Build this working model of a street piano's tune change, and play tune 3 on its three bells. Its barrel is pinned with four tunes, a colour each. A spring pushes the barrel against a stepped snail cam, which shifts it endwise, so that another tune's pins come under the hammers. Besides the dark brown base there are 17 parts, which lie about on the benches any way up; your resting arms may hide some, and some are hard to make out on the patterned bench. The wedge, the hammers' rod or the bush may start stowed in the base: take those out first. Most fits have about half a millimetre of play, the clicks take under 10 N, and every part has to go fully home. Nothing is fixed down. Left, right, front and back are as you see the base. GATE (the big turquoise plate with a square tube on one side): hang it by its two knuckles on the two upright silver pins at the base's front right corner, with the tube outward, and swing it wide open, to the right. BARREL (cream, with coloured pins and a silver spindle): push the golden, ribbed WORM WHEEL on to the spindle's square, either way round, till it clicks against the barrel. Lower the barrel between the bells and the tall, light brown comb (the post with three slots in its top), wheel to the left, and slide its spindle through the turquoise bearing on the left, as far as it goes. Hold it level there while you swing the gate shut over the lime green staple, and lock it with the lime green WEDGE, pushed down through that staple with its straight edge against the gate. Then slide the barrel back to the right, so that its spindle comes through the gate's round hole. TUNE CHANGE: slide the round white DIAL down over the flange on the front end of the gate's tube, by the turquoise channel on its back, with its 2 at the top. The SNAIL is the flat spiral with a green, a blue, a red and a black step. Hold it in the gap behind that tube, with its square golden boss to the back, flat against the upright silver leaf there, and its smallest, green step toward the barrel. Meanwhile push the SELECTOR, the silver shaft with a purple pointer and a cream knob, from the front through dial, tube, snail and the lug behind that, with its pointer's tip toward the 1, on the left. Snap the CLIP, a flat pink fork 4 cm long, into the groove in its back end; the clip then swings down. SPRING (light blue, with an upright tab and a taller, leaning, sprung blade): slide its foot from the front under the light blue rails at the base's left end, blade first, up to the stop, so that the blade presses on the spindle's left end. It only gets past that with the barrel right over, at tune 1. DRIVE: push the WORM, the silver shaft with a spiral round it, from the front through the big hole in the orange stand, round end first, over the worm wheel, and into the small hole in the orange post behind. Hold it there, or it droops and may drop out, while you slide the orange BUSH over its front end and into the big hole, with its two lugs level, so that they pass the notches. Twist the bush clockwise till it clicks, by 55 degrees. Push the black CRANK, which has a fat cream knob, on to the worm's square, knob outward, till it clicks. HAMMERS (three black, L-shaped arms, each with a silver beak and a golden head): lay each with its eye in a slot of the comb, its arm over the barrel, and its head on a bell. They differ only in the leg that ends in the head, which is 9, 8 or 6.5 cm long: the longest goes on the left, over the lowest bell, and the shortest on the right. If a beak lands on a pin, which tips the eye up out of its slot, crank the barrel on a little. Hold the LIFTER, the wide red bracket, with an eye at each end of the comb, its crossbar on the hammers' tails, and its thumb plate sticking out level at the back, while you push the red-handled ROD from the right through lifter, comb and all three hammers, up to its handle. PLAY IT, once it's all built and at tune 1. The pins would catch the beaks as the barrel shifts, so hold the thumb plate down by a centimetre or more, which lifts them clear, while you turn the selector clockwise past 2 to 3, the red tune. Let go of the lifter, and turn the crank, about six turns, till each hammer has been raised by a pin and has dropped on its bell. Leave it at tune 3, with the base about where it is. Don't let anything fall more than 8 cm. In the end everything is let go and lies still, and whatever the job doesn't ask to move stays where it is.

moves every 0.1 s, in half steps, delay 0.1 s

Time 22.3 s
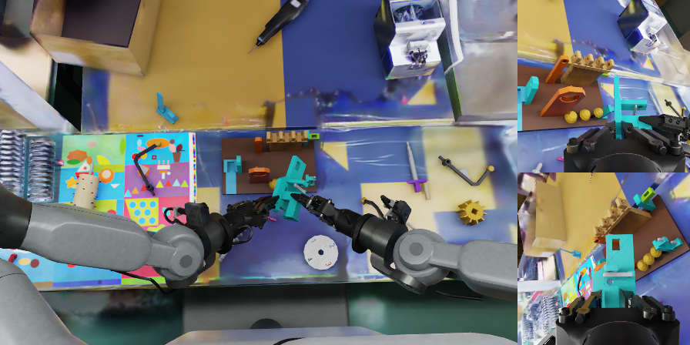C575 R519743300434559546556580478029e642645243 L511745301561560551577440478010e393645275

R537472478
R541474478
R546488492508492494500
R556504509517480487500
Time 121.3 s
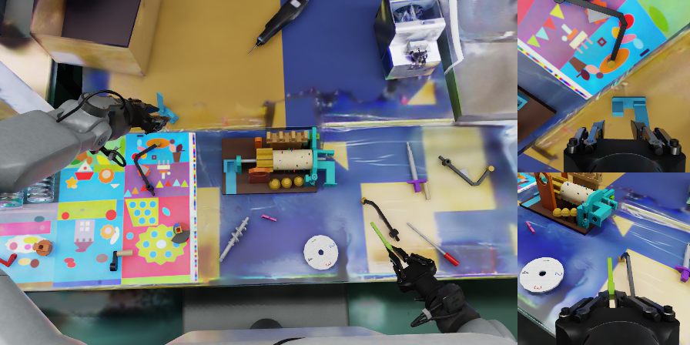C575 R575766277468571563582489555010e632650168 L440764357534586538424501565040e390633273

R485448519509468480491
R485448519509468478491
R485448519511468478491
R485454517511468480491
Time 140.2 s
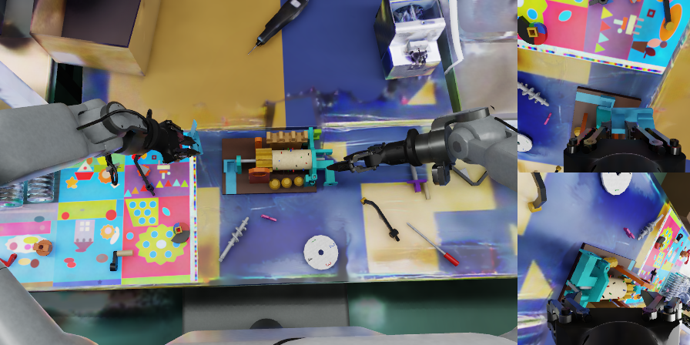C575 R543752322423564504441432457088e632636265 L466752329548587509477502597020e399615278

R501498478484514503500 L529498469500522500490
R501500474478522505500 L540500458500532500490
R501500478484514503500 L535498470500524498490
R503502478486512501500 L530506465500518498490
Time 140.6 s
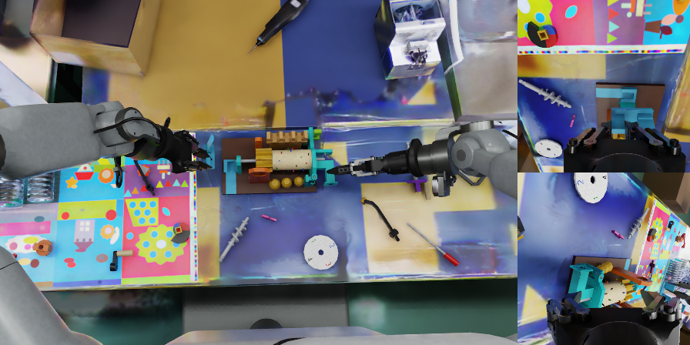C575 R543752317422563506438426474088e635636261 L473752321549587500496503600020e404613282

R499500478482516503500 L532514451500524498490
R499500474482516505500 L539516438498526498490
R501500476482516503500 L526538455500518500490
R501502474480516503500 L519556471500512500490
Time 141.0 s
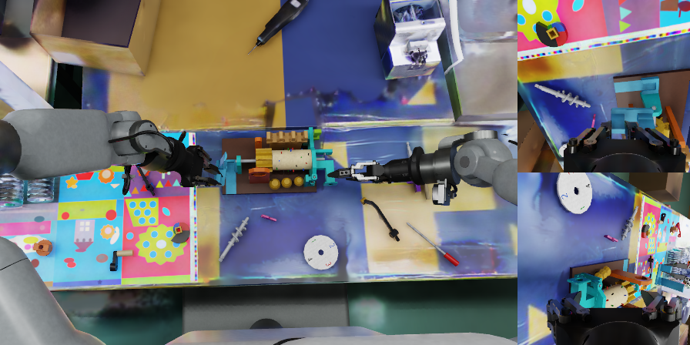C575 R543752314422562507438422490088e636636258 L479756311549587492512503599020e407615284

R501500474482516503500e504492490 L513566477500508500490
R501500484490508502500e500490500 L508538494
R501500480486510503500 L506540504
R499498478478520505500 L507556514
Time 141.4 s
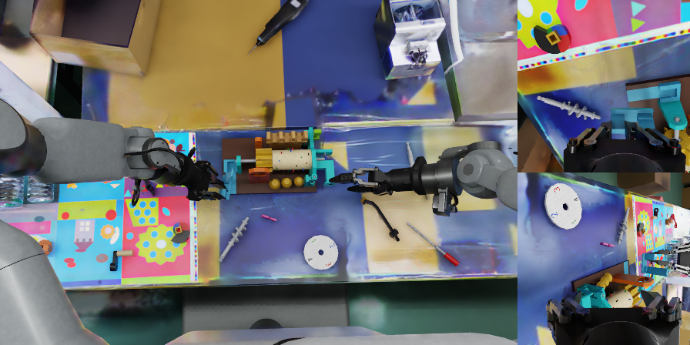C575 R544752310421561508439421506088e638635256 L481767307548587489516503599020e411623288

R501502478484514503500 L504544508e523538515
R501498476482514505500 L505534514e521528513
R501498472476522507500 L505538520
R502502464472524507500e507490484 L503526512
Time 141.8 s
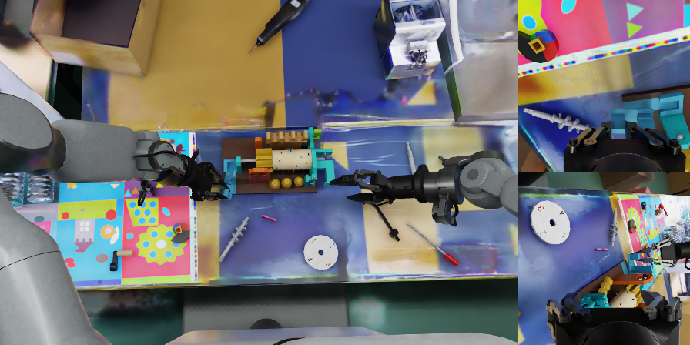C575 R544752306420560509444421525088e639635253 L481776308548587489517503599020e415630291

R502500462472524507500e507488486 L504506510
R502500464472522507500 L506496508
R502498466472522507500 L506496506
R502500466472522507500 L506496506
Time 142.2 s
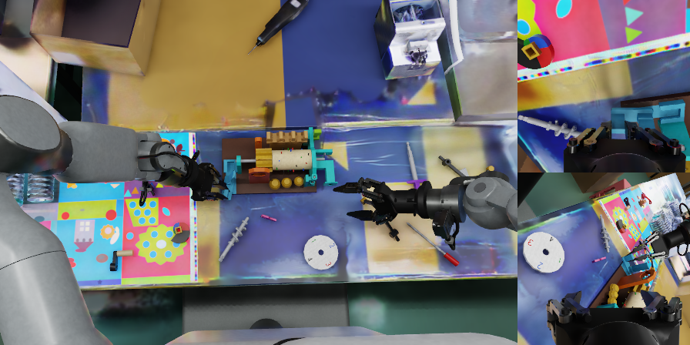C575 R545752299420558511454427551088e641634249 L481778309548587489517503599020e416633292

R500498466472522509500 L506496506
R502502466472522509500 L504498504
R501504468472522507500
R502510466472522507500
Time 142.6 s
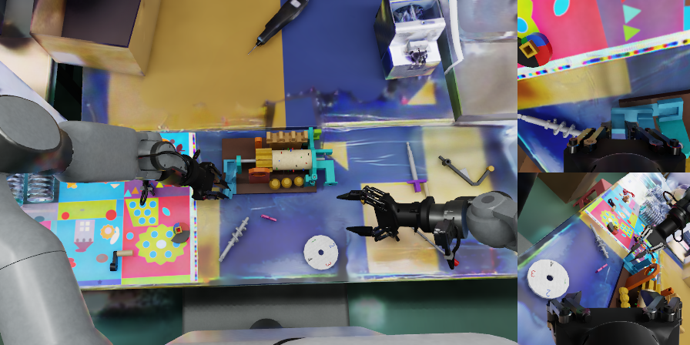C575 R545753293418556513468438572088e642634245 L482778309548587490517503599020e416633292

R502514466472522509500
R502526462470522509500
R502532460470522509500
R502540460470520509500
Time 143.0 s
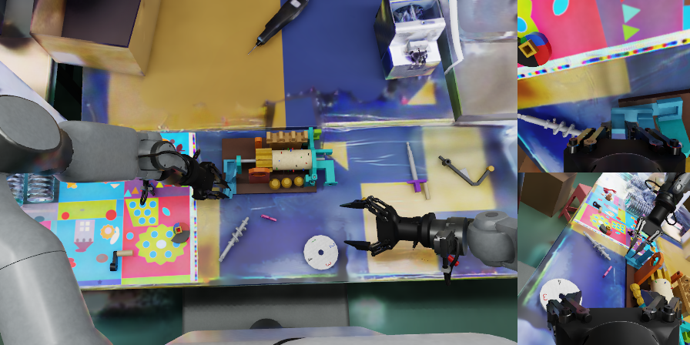C575 R546756287417554516486453587088e643635244 L482778309548587490517503599020e416633292

R502544460470520509500
R502552460468520507500
R500554458468518509500
R500552460472516509500
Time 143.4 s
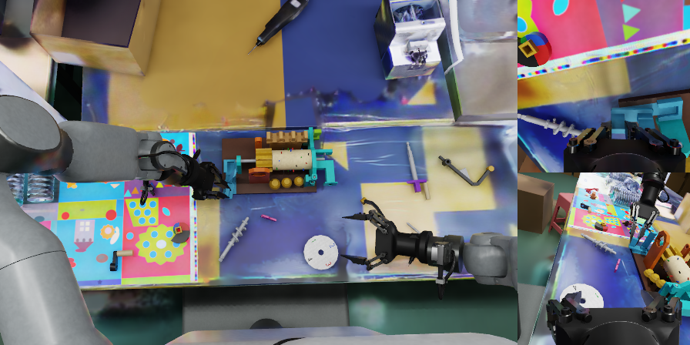C575 R547764281417552518504473596088e640639250 L482778309548587490517503599020e416633292

R500548464476514505500
R497540472480510505500e492534508
R497522484490504504500e500524492
R499518488492506502500
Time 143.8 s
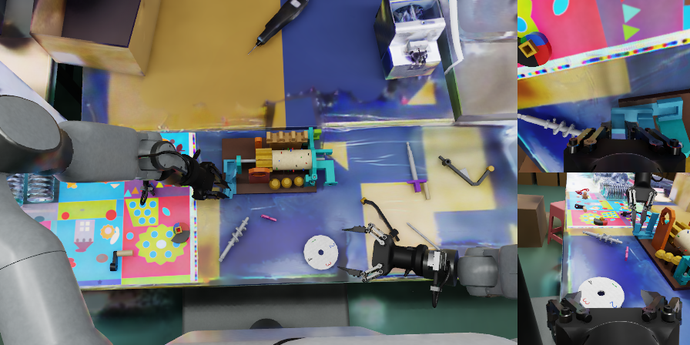C575 R547772275416551518514489598088e637646255 L482778309548587490517503599020e416633292

R501518488490508504500
R499518486492504504500
R497516488494502502500e503518486
R496512494494504502500e507516478
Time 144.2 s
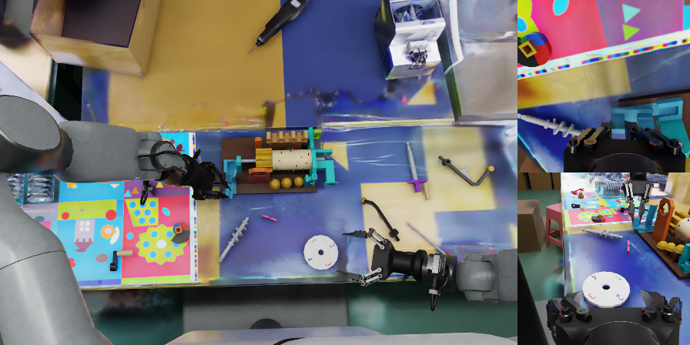C575 R547776273416551518518495598088e637649255 L482778309548587490517503599020e416633292

R502510496494506502500
R502510494494504502500
R498508494496504502500
R496510494496502502500e505514482
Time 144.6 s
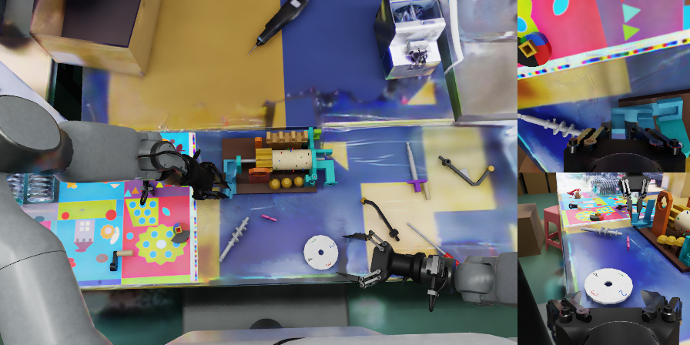C575 R547777272416551519522499598088e638651252 L482778309548587490517503599020e416633292

R496506494e507512476
R502502500
R502502498
hold
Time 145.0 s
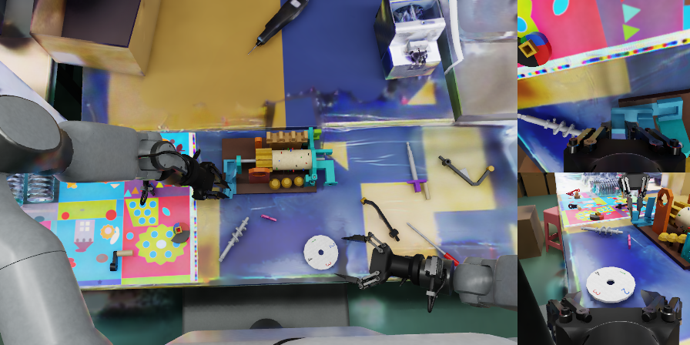C575 R547778272416550519523501597088e638653250 L482778309548587490517503599020e416633292

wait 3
L500504502498502498490
L500508504
L498510508498500498490
L502510506
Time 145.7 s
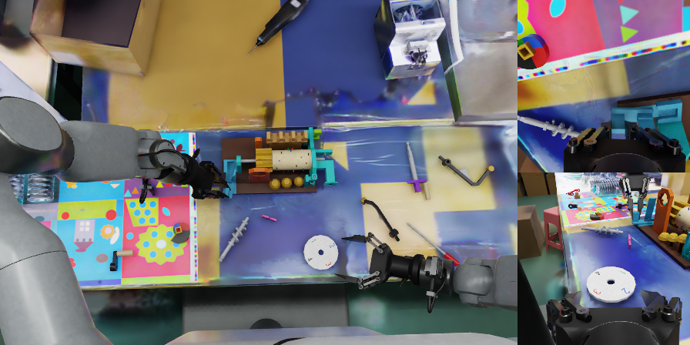C575 R547779272416550519523501597088e638653250 L482779310549586488517503598020e416634292

L500506508
L500502506
L498502506
L498502508
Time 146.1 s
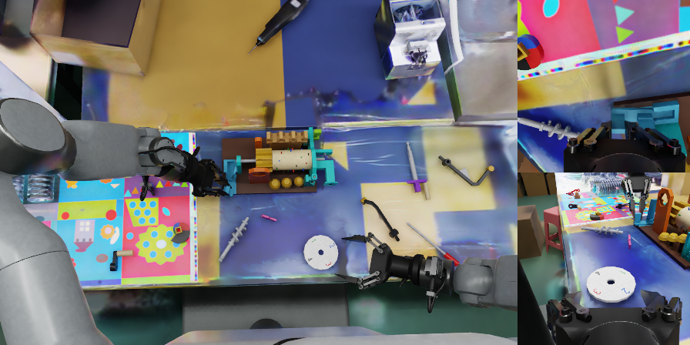C575 R547779272416550519523501597088e638653250 L482780311550586488517504598020e416636292

L496502506
L492502504
L498502504500490500490
L504502504500482500490
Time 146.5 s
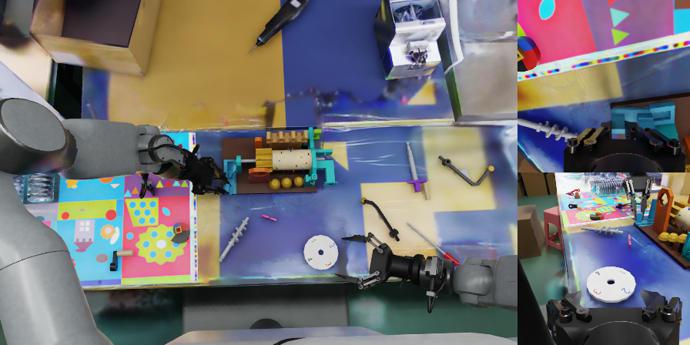C575 R547779272416550519523501597088e638653250 L482780313551586489516503599020e416636292

L504502500498486502490e500496500
L502502502498488502490e504496502
L502504504500488502490
L504504504502488502490
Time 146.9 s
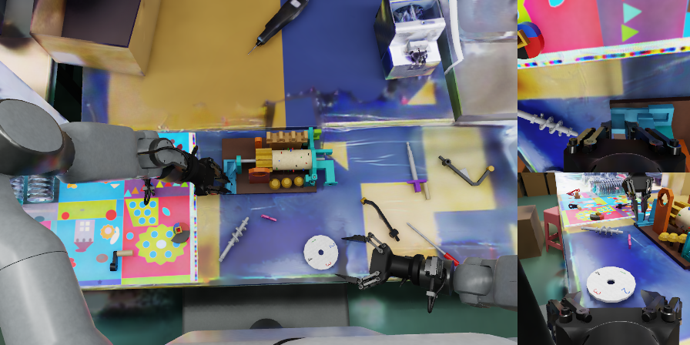C575 R547779272416550519523501597088e638653250 L483779313552585493505504600020e416635291

L504502506502488502490
L502502506500492502490
L498502506
L498502506
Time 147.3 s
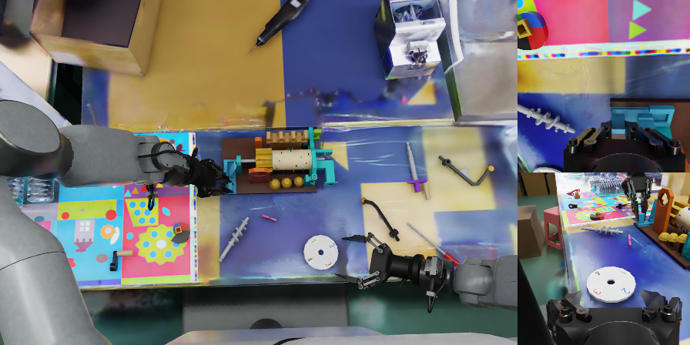C575 R547779271416550519523501597088e638653250 L484780313552586497499505600020e415635291

L498502506
L498502506
L498502506
L498502506
L498502506
L498502506
L498502506
L498502506
L498502506
L498502506
L498502510
L497502516502498500490
L499504520
L499504514
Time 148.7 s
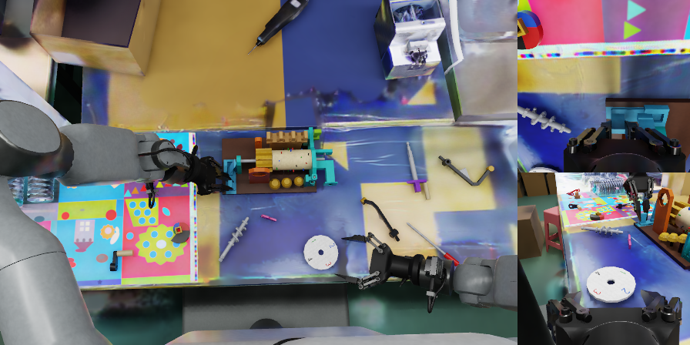C575 R547779271416550519523501597088e638653250 L484780315552585498498504600020e415636291

L498502510
L499504512
L499504516504498500490
L499504514
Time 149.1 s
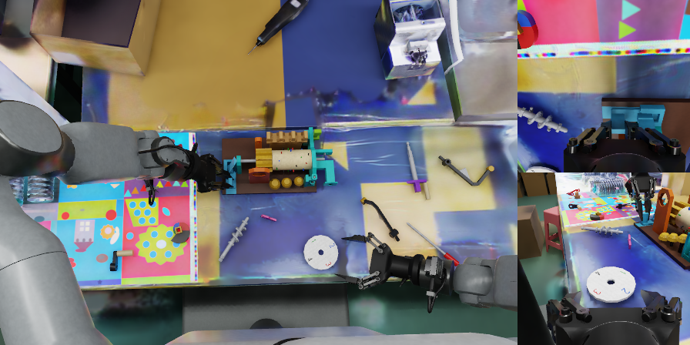C575 R547779271416550519523501597088e638653250 L484780317552585498498504600020e415636291

L499504514
L499504518
L499502522
L499502520
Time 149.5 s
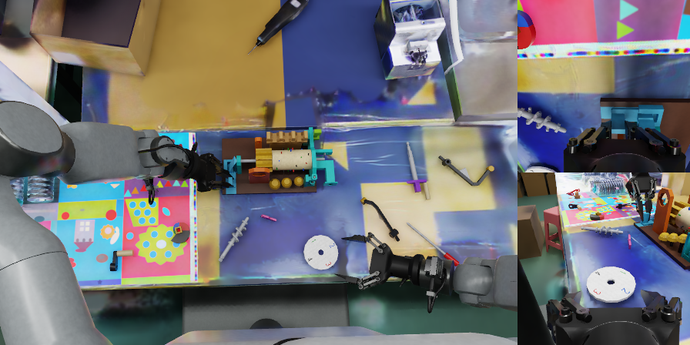C575 R547779271416550519523501597088e638653250 L484780318553585498498504600020e415637291

L499504512
L500504508
L500502508
L498502508e510496504
L498502508
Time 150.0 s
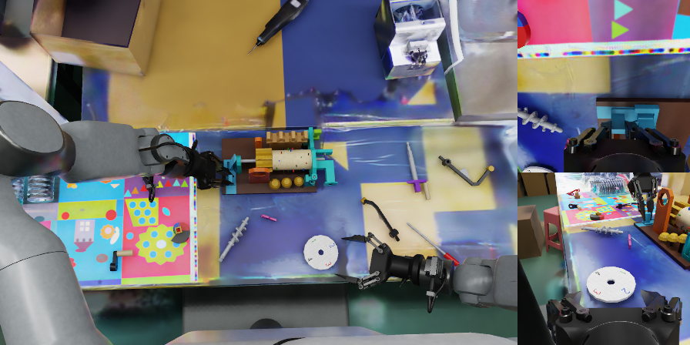C575 R547779271416550519523501597088e638653250 L484780319553585498498504600020e416637291

L498504508
L500502508
L500502508
L498502508
L498502508
L500502508
L500502508
R492504504502502500500 L500502504
R482510507 L500500500500500500490
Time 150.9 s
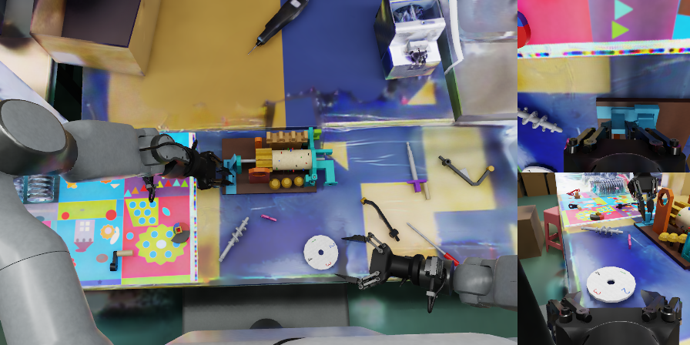C575 R547779272416550520523500597088e638653250 L484780319553585498498503600020e416636292

R466516506 L500500500500502500514
R455518510e488532509 L500500502500500500512
R458516508e490530502 L490486502500500500510
R468514505 L480472499
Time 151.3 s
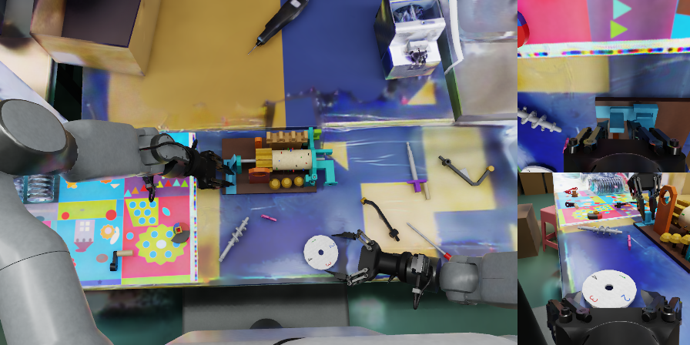C575 R540782274416550520523500597088e636657252 L484779319553585498498503600030e416636292

R480512501 L472462501
R486508501 L476464497
R492508502 L478470495498500500500
R492506502e503512484 L482478495
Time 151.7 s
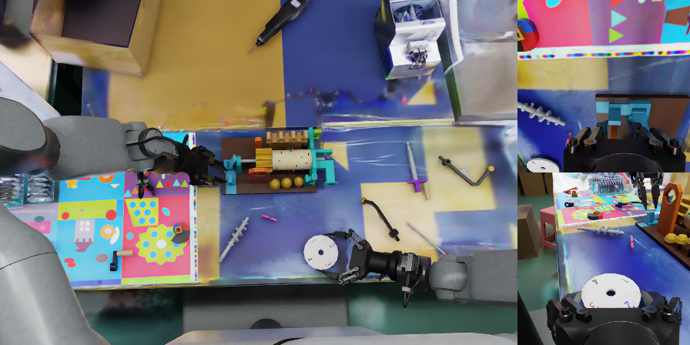C575 R536784274416550520523500597088e635660253 L479772320553585498498503600031e412630290

R494504502e505512480 L484482497
R500502502 L488484497
R502504498 L492492496
R502502500500500500460 L492494496496494502500
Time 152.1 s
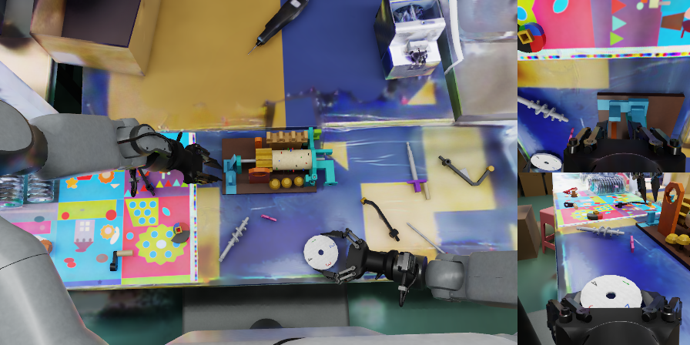C575 R535784275416550520523500597088e635662252 L477769320554584498497504600031e410627288

R502502500500500500460 L490494498492488502500
R502500500500500500460e507504482 L490492500492488500500
R500500498500500500460e507506478 L492492500494490500500
R506502498500502500460 L492492500494490500500e498490498
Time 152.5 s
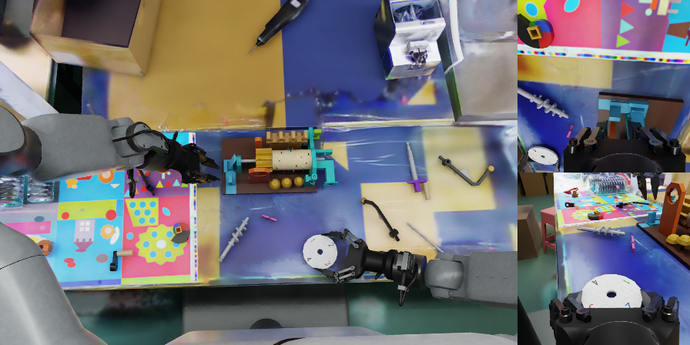C575 R535784275416550520523500597083e635663251 L476768320554584499490508599031e409626287

R502502498 L494494498494490500500
L494498496
L496500494
L496500496
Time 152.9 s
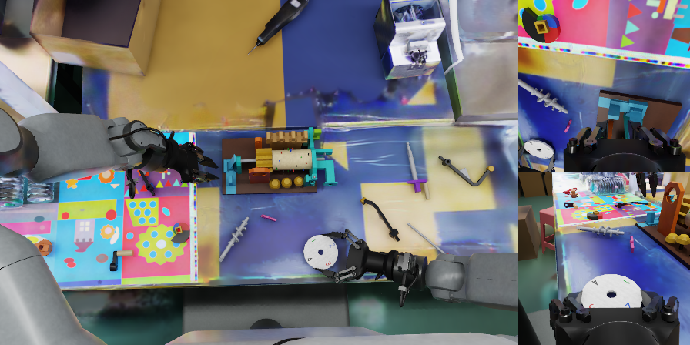C575 R535784275416549520523500597083e636663249 L475766320554584499484511598031e408625287

L496502498
L496502498
hold
hold
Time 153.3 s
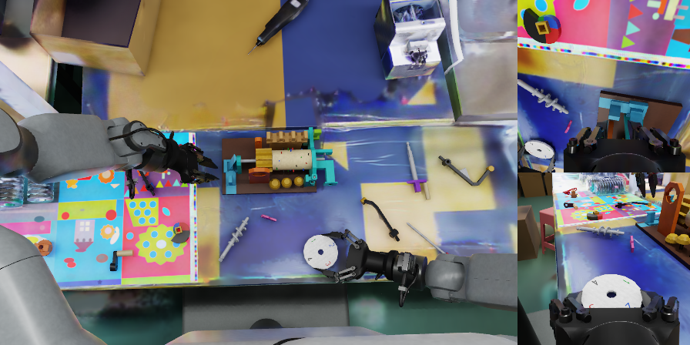C575 R535784275415549520523500597083e636662249 L475767320554584499484511598031e408625287

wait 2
R502472500 L496498502492486500500
R502442500 L492494504484472499500
R499420512510496496490 L492492504482468497500
R501420520520492493490 L496492504482470497500
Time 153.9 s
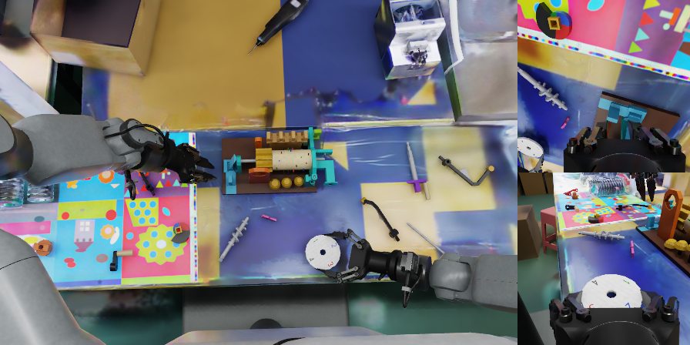C575 R536779274416551520522499598083e639658246 L473766320554584500471519594031e406625286

R499442522516496499490 L498496502490482498500
R499454526518494495490 L500494504490482498500
R499454528527486489490 L496494504482470497500
R498448536533486489490 L494494504480468497500
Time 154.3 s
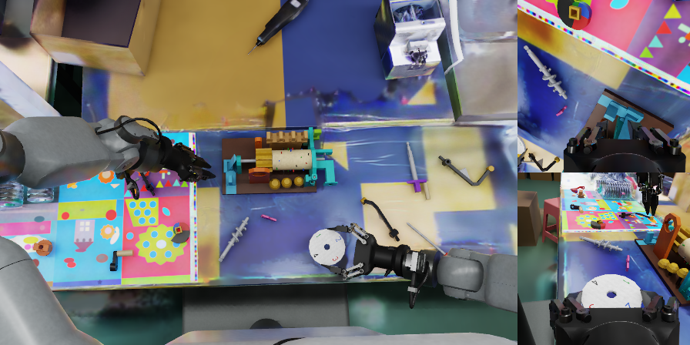C575 R537769277418554521515485598083e643650240 L472765320555583501455529584031e403625284

R500456536533486489490 L494494504482468497500
R499464532531486489490 L494494504482468497500
R498468536533486489490 L494494504482468497500
R499474532533484489490 L494492506482468497500
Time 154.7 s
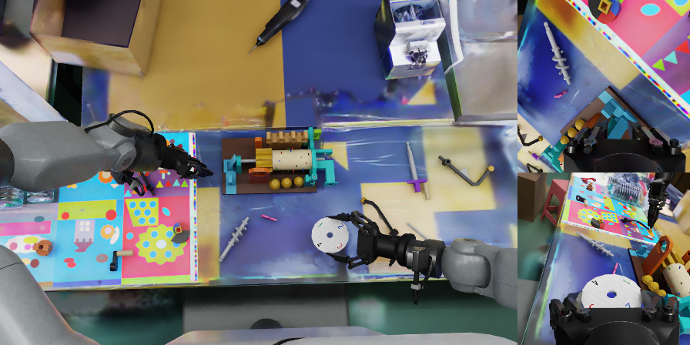C575 R538763284421557525501462592084e644645236 L469764321556583502437541566031e399626281

R499480532531484489490 L494492504482468497500
R499484532531486489490 L494492506482468497500
R499484532531486489490 L494494506480468497500
R497486528531484487490 L492494508480468495500
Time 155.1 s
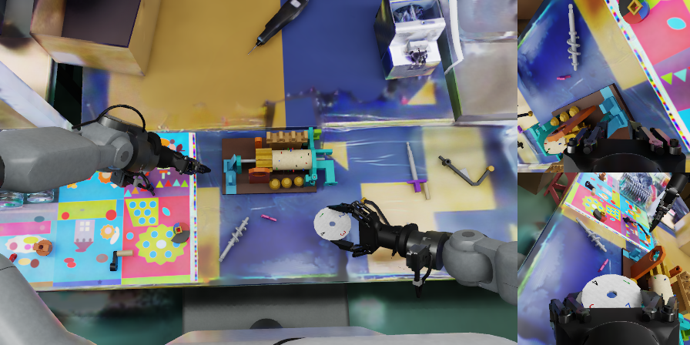C575 R539760290424558529486442581084e645644235 L468763321557582504424550542031e396626278

R497486530531484487490 L492494508482468495500
R497486528531484489490 L490496508482468497500e492498494
R497486530531484489490 L492496504480468497500e494496496
R497490528531484489490 L490494504480468497500
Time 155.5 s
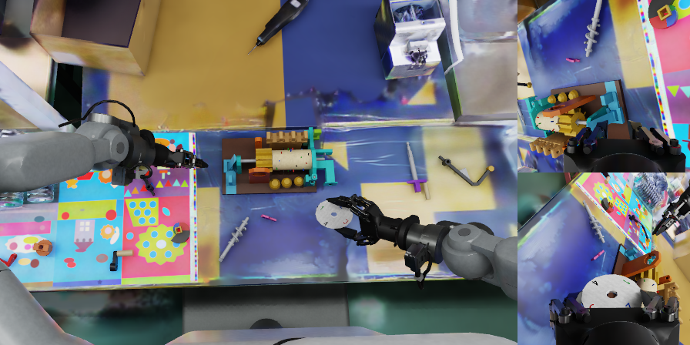C575 R540759295427559533471428563084e645644235 L466762323558581506419557514031e394626276

R497490530531484489490 L490494504482468497500
R497490528529484487490 L494492506482470495500
R495488530531484487490 L494492504480470495500
R495488530531484489490 L490494506480468495500
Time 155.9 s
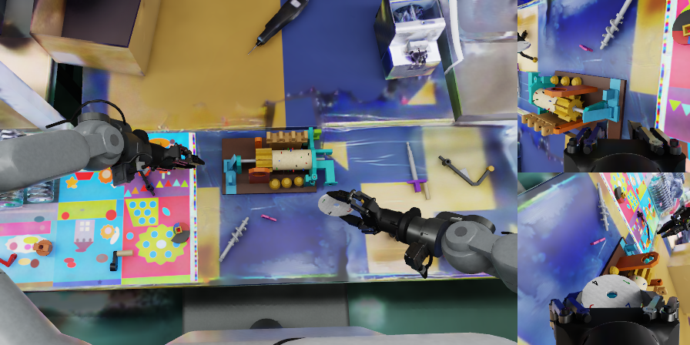C575 R542758301429559538457420542084e645644236 L464761323559581508421559486031e392626274

R495490526529484489490 L490494508482468495500
R497490528531484487490 L490494506482468497500
R495490528531482487490 L492492504480470495500
R495500532527484489490 L494492502480470493500
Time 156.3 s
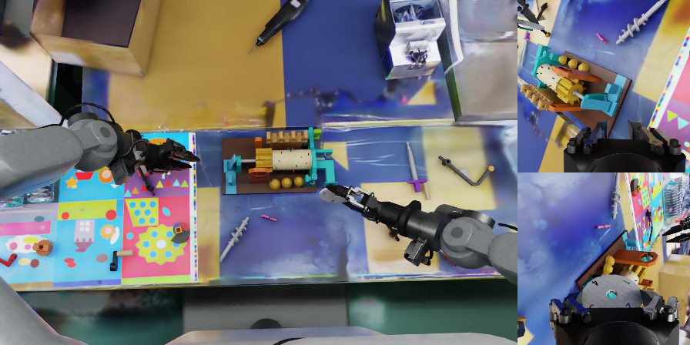C575 R543757307430557543445418518083e644645238 L462760323559580510429557458031e390626272

R494508536526486491490 L488494505480468495500
R491520532516490495490 L488494503480468495500
R489534522 L492494504482470495500
R490522510 L490494502482470495500
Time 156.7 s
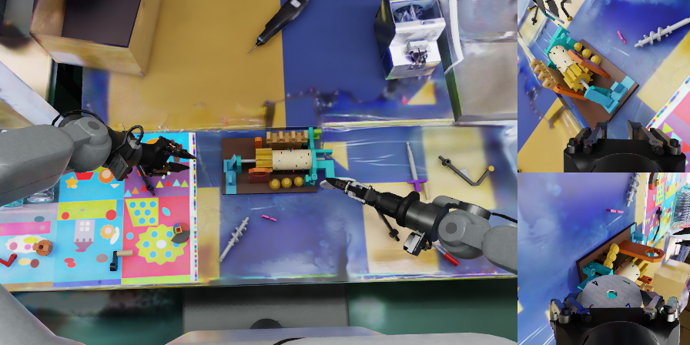C575 R543760314430554547439421502083e643647242 L460759323560579512445552435031e388626270

R490508500 L492492502480470495500
R490500496e495498512 L490494500480468495500
R490498498 L492494500480468495500
R490496498 L492494496480470493500
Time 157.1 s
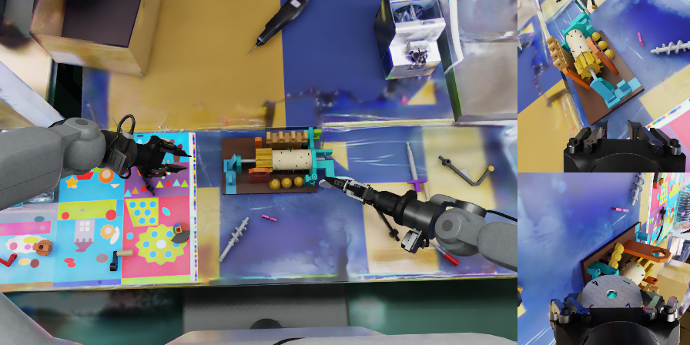C575 R543762315430555546439421502083e641649245 L458757323560579514464542417031e386626268

R494496500 L492492498480470493500
R496498498 L490494496480470495500
L492492496480470493500
L492492494480470493500
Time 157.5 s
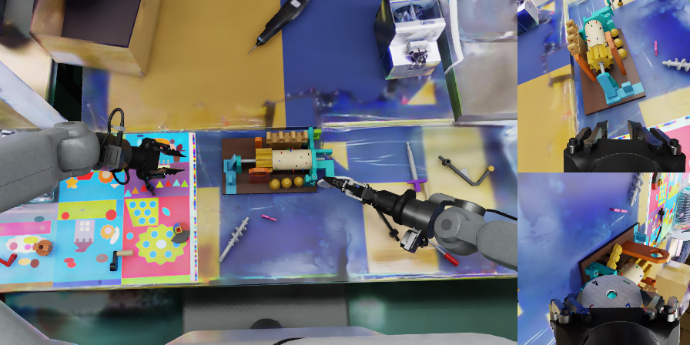C575 R542762315430554546439420501083e641648245 L456756322560578516487529405031e384626265

L490494494480470493500
L494494492478470493500
L492494490478470493500
L492492490480470493500
